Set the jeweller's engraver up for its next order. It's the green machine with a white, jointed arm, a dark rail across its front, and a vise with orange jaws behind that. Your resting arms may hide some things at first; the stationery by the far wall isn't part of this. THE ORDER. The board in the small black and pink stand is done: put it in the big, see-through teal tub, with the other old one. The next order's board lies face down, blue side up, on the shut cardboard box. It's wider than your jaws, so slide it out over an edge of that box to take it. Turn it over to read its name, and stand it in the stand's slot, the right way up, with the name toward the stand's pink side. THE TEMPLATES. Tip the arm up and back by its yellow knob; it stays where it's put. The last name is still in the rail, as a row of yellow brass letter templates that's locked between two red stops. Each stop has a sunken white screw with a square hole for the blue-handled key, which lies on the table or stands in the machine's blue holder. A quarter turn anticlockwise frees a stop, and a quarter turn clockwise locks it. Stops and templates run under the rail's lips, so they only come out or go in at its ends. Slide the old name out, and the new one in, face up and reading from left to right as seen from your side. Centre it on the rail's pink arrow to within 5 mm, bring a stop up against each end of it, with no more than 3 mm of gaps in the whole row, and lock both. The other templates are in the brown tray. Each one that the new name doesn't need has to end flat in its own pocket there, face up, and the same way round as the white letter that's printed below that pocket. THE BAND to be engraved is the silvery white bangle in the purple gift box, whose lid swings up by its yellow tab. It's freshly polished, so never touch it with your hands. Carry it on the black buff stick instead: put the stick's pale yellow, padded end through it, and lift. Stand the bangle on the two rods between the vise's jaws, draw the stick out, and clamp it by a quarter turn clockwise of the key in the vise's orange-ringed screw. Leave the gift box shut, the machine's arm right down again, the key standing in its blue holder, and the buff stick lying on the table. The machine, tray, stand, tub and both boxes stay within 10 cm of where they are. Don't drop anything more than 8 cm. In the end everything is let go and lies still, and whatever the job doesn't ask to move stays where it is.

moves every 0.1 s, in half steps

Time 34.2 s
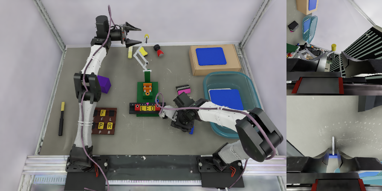C561 R546738334475597507528500596030 L496671428600502503500414551054

R500500500500500500470 L498498500
R500500500500500500470 L496496499500496500500
R500496500500500500480 L486482499499490504500
R500492500500500500494 L475464494499484506500
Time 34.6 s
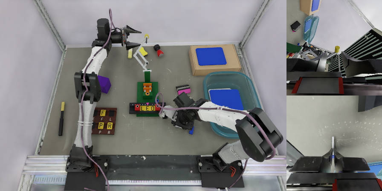C561 R546738334475597507528500596006 L496677429600503503501417556054

R500474500500500500494 L460414486506472510500
R500454500500500498494 L444376478513464514500
R492444498504484491494 L440368460515458522505
R482436498510470484494 L444382445515454529505
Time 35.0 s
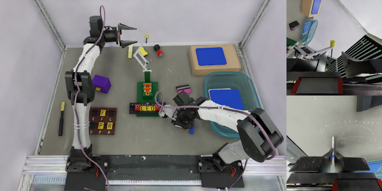C561 R546735334477597506526501597006 L489666426598510518498418557057

R473442493518448471494 L466434423507460539507
R472454487520432462494 L485480412499466543500
R476462488522424452494 L510524395495478552505
R482468491524420444494 L529558377491488560500
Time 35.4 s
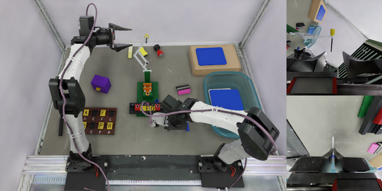C561 R538729331487599508493491599006 L485661413590528533504419558063

R485468494527416443494 L549580356490504565505
R484462498529414441494 L557588339493516570500
R483458502531414444494 L555590330495528571500
R483456504531412442494 L550592327497536569500
